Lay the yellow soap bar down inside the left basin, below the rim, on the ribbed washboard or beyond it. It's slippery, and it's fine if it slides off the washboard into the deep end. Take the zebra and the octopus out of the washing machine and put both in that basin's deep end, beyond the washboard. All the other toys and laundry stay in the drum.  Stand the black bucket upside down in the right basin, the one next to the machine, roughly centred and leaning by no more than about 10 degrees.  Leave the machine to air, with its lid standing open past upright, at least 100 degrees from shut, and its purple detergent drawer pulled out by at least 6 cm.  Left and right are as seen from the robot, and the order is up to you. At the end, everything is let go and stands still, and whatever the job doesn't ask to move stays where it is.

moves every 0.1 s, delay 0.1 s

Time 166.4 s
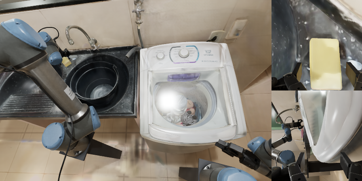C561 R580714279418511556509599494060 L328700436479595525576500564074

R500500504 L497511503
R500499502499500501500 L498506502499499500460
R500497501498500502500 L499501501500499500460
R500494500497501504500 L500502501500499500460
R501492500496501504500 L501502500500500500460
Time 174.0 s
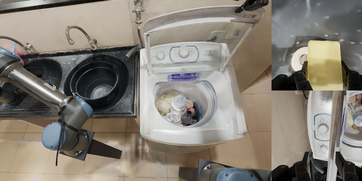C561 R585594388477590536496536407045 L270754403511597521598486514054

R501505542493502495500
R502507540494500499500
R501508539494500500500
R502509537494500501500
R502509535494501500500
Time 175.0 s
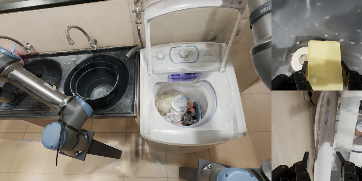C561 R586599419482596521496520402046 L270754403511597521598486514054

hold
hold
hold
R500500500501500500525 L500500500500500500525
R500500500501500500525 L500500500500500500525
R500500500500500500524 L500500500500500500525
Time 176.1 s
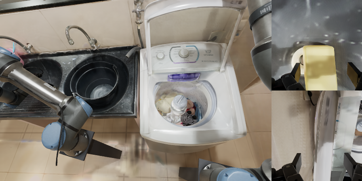C561 R586600419482596521496521402071 L270754403511597521598486514078

hold
hold
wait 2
R503484498
R506468497
R508456475 L500484500
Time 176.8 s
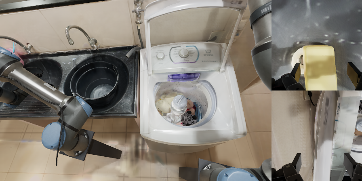C561 R586596418482596522496521402071 L270754403511597521598486514078

R507459455 L501468499501500501500
R499485441498507501500 L505442496502501501500
R492509444496513503500 L508429493503502501500
R480549459491528505500 L516419486502503500500
R473564472487537506500 L522417481501503499500
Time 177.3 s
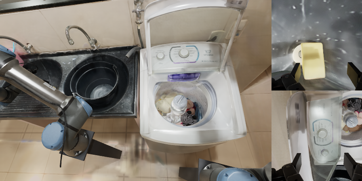C561 R586589398482596520484517403071 L272734401511597523598486513078

R471580481486542506500 L532419475500504498500
R474580481487539505500 L537422472499504497500
R479582480489536503500 L546428471499507496500
R480582481488534502500 L551431471499508496500
R484582479489532500500 L559437474500512495500
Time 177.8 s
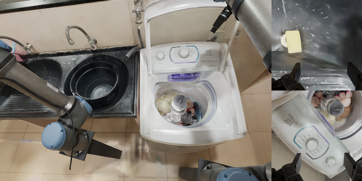C561 R575624388484598511430496429071 L289699389517596521598481505078

R486582479490530500500 L564441476500513494500
R489583477491528498500 L571446480502516492500
R490583476491527498500 L574449483502518492500
R492583473490526497500 L578454487503520491500
R494583470491526497500 L580457489504521491500
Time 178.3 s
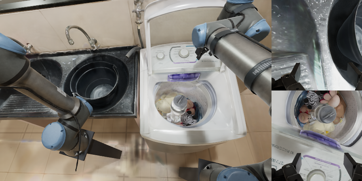C561 R570662377488599502406489469071 L319674379532593516594471482078

R496581466492525496500 L582460491505521489500
R498581463492524495500 L582461492506522489500
R500578459492524495500 L583463493506523489500
R501576456492524494500 L583463494507524489500
R503571453493523494500 L584465494507525489500
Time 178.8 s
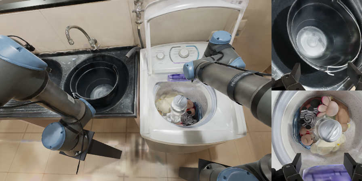C561 R569698361494600492401495509071 L357657375552585509575459449078

R505567451493522493500 L584465494507525488500
R506553457495518494500 L585466493507525488500
R505540464496515495500 L584467493508525487500
R502520481498508497500 L583469494508525487500
R501509491499503499500 L582471496508525487500
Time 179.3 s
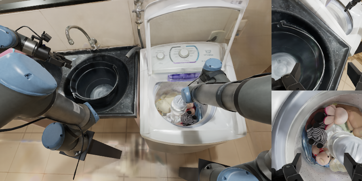C561 R571722342499599485408505538071 L395642373569572493540454421078

L582474499507524487500
L583478501508524487500
L586485504507523486500
L588490506506523487500
L586500505504521487500
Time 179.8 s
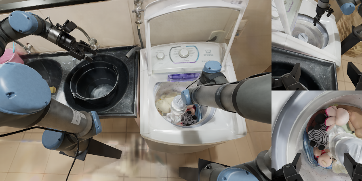C561 R571723341500599485408506539071 L434632373577559473498461408078

L583506503503519489500
L566511500501514491500
L550510499500510494500
L524506499500505497500
L511502499
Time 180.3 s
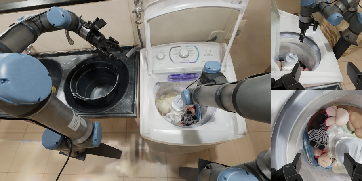C561 R571723341500599485408506539071 L464635374576548456471465411078

L500498500
hold
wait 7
R494515497496496503500
R487530494492492505500
R480551487487487510500
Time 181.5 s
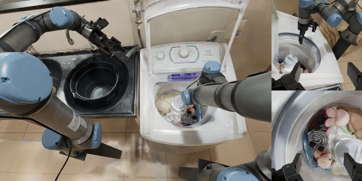C561 R570726340498598482407505537071 L465635374576548456470466411078

R477560482485485512500
R477568476483485514500
R480568474484487513500
R488568471484492511500
R493568470485495509500
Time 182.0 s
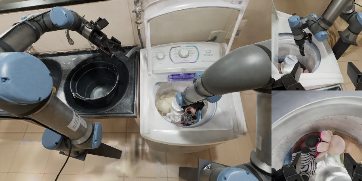C561 R560754331487590458402493516071 L465635374576548456470466411078

R503566473485502504500
R509564476486506500500
R518556481487512492500
R521549483488514488500
R525545486489515483500
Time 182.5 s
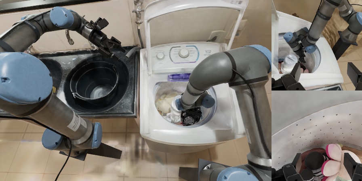C561 R563783320482578440403496525071 L465635374576548456470466411078

R525546488489514482500
R520545496494508487500
R515543503498501493500
R510538506503492503500
R507535505504487508500
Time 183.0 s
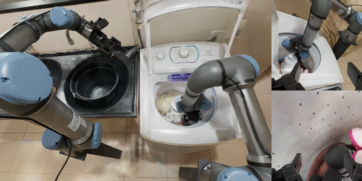C561 R572803318488575435408517536071 L465635374576548456469466411078

R503521502503490508500
R501509501501495503500
hold
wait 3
R499508502502496503500
R499516504503492506500
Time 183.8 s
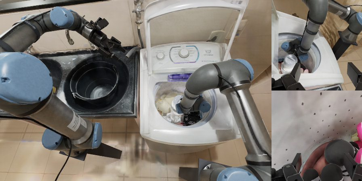C561 R574810319490576436404509526071 L465635374576548456469466411078

R499520505504491507500
R499518504503493506500
R499516505503495504500
R499515506503496503500
R500509504503498502460
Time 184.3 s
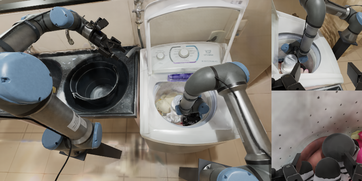C561 R573818321490578439401500516071 L465635374576548456469466411078

R500504502501499501460
R500501500500500500460
R500501500500500500460
R500501499500500500463
R500501499500500500468
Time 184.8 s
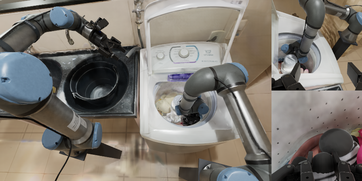C561 R573819322490580440401498515033 L465635374576548456469466411078

R500500499500500500468
R500500499500500500469
hold
hold
hold
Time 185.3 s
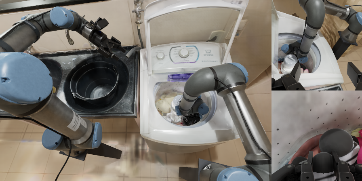C561 R573819322490579440401498515032 L465635374576548456469466411078

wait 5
R505494498499501497490
R510488496498501494490
R516481499498504489490
R517478505500506487490
R516474512502509485490
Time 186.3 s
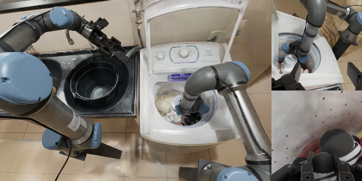C561 R577815321495579439402507517032 L465635374576548456469466411078

R514471515504509485490
R509481512503506490490
R504491506501503496490
R500500502
hold
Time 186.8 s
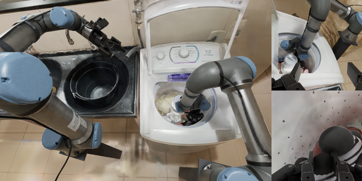C561 R581807325502581441406521527030 L465635374576548456469466411078

hold
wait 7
R502492503502500498490
R505485506503501496490
R505471507504497495490
R504464507504493496490
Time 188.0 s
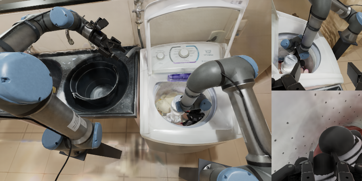C561 R582804326504582443407524528030 L465635374576548456469466411078

R497456508505486498490
R492455512505483500490
R491451510504484498490
R496449505503488495490
R498446506503493492490
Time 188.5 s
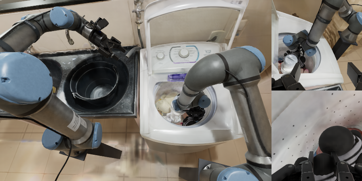C561 R581785329517585450404526510030 L465635374576548456469466411078

R496445512504495492490
R491447519506497494490
R488450521506498496490
R490451515505499497490
R494449508503500497490
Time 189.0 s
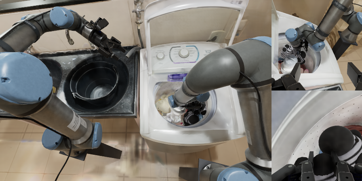C561 R578761335529586458406534507030 L465635374576548456469466411078

R495443500501501498490
R492439497501502499490
R484437494500502502490
R476438492500501505490
R464440494500497510490
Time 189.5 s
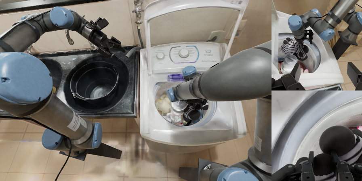C561 R574735335528586459407535509030 L465635374576548456469466411078

R457441495500495512490
R449444498501492515490
R447445499501492516490
R444447501503490517490
R445447503504490516490
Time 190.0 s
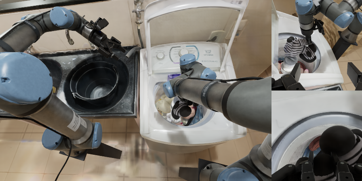C561 R553710333513591461401515501030 L465635374576548456469466411078

R444448506506490516490
R444448509507490516490
R447453510508491515490
R451456510508492513490
R453461509508494512490
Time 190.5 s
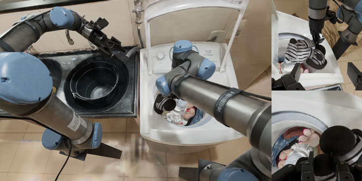C561 R528688336495596471401491486030 L465635374576548456469466411078

R453462510507494511490
R451465508507494511490
R449465508507494511490
R442464504508493513490
R437462502507492514490
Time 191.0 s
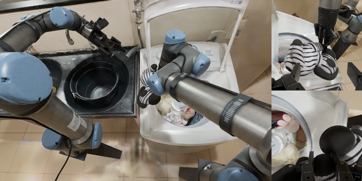C561 R506672340481596480406476476030 L465635374576548456469466411078

R441467498506492512490
R450472496505493510490
R472485497503496505490
R487491498501498503490
R499498500
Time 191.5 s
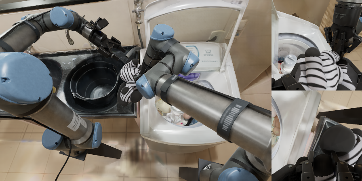C561 R485660339468593485413464465030 L465635374576548456469466411078

hold
hold
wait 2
L506512501495498500500
L511523503490496500500
L517530500488495501500
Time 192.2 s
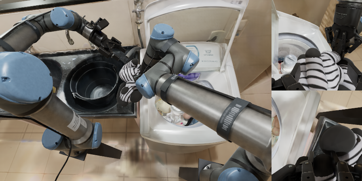C561 R485660339467593485414464465030 L466637374576547455471463412078

L518527497490496501500
L520521492494498500500
L520517490497499500500
L521513488
L520512488
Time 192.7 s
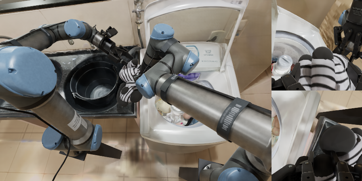C561 R485660339467593485414464465030 L475647372578542454475454415078

L513507492499500500460
L505503497499500500460
L500500500500500500460
L500501500500500500460
L500501500500500500460
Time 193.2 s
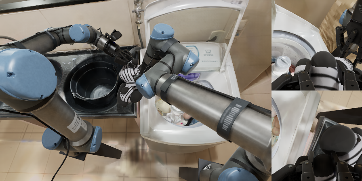C561 R485660339467593485414464465030 L479649369578542454475453415041

L500501500500500500462
L500501500500500500464
L500501500500500500464
L500501500500500500465
L500500499
L500500499
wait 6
R500500500501500500540
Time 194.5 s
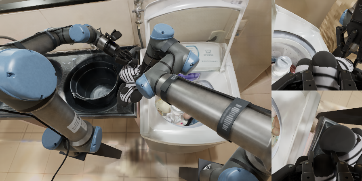C561 R485660339468593485414464465030 L479650369578542454475453415035

R500500500501500500540
R500500500500500500540
R500501499499500500537
R500501499499500500524
R501501500500500500512
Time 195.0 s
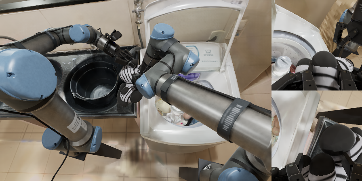C561 R485659339467593485414464465070 L479650369578542454475453415035

hold
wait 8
R503482505
R506465509501500500500
R523450506500500499500
R539451498499499497500
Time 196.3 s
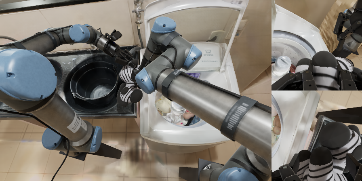C561 R487652341467593485414464464077 L479650369578542454475453415035

R561463493501496493500 L484497498505504501490
R571475492504492490500 L468494496511508502490
R580485494508490487500 L443489493519516503490
R580486496509489485500 L430486491523520504490
R580487497509488483500 L416486490524524504490
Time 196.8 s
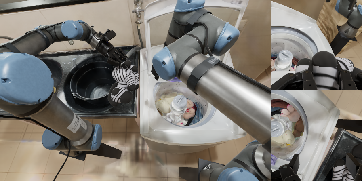C561 R516638339482598488414478455077 L466647367570551451465466413035

R580488498508487482500 L412488490523524504490
R581488497507486481500 L409492493520525504490
R581487496506486480500 L409494495519525504490
R580486493503486479500 L410498499516525503490
R580486491501486477500 L410500501515525503490
